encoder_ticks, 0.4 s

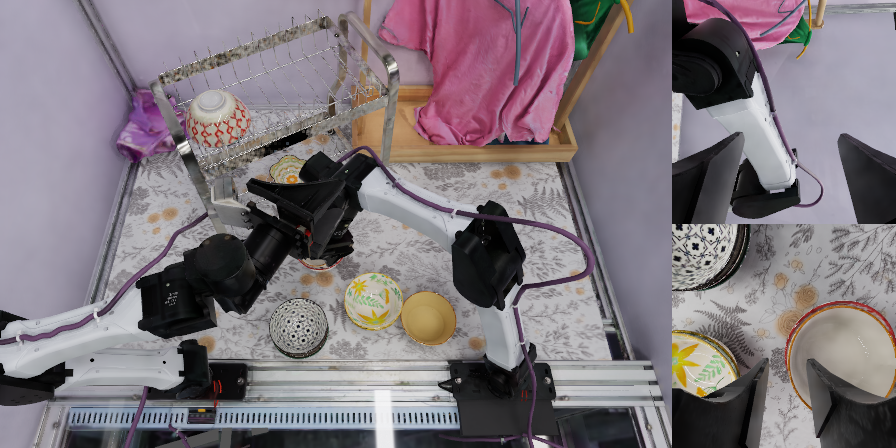R joints 49 117 102 -65 -30 -67, 230 48 120, -28 44 -86, 87 49 -3, 32. L joints -76 53 60 -7 -44 -89, 165 26 432, 86 -52 2, -3 -1 100, 77. Camera -181 12 965, 50 1 -87, 0 -100 -1
2605,3380,3204,1308,1706,1286,32,1184,2651,2730,1965,1548,1032,77

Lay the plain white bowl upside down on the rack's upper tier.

2605,3380,3203,1308,1706,1286,33,1184,2649,2725,1962,1544,1029,78
